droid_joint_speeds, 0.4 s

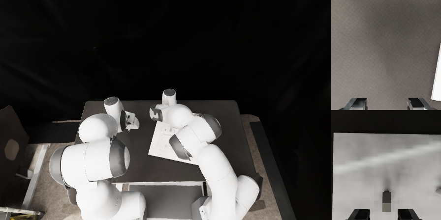R joints 42 45 -20 -102 26 143 64, 599 1 47, 0 2 -100, -22 -97 -2, 27. L joints 3 2 1 -145 -5 143 59, 443 277 167, -6 -6 -100, -10 -99 6, 39. Camera -81 49 1200, 54 -2 -84, -3 -100 1

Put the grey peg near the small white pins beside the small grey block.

[0.01, 0.00, -0.01, 0.00, 0.01, 0.00, -0.02, 0.64, 0.03, -0.05, 0.03, -0.05, 0.07, 0.07, 0.12, 0.49]
